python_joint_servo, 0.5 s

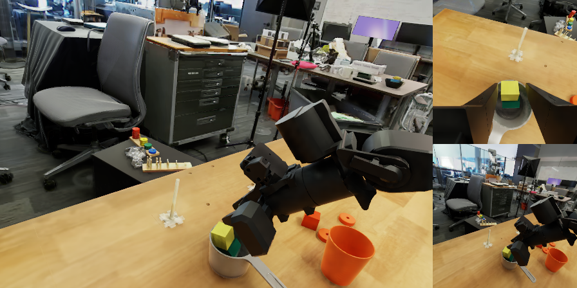R joints 24 151 132 -25 0 0, 616 275 114, 65 29 -70, 41 -91 0, 39. Camera 384 551 414, 66 -61 -44, -62 -77 13
arm.servo_j([0.419, 2.638, 2.306, -0.443, -0.002, -0.001])
arm.gripper.move(0.039)

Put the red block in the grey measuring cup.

arm.servo_j([0.419, 2.591, 2.268, -0.448, -0.002, -0.001])
arm.gripper.move(0.062)
